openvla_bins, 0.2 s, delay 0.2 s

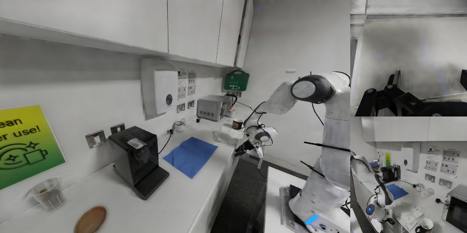R 514 321 944, -56 66 50, -55 16 -82, 88. Camera 544, 0 -93 -36

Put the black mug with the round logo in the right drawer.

143 113 117 123 128 125 255
